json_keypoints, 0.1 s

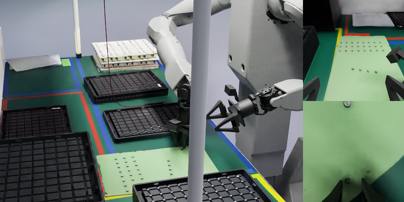R 393 104 24, 15 13 -98, 69 -73 1, 26. L 334 270 190, 95 -2 -32, -2 -100 0, 89. Camera 916 1650 891, -23 -89 -39, -97 25 0
{"right": {"points": [374.8, 88.2, 141.5, 377.1, 120.8, 23.8, 408.8, 87.2, 24.2]}, "left": {"points": [220.8, 273.2, 228.6, 333.0, 215.8, 189.8, 335.6, 324.9, 189.6]}}

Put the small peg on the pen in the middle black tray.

{"right": {"points": [373.0, 90.3, 133.4, 373.9, 123.5, 15.8, 405.9, 89.7, 15.7]}, "left": {"points": [220.8, 275.1, 229.9, 333.2, 218.1, 191.3, 335.6, 327.0, 191.3]}}
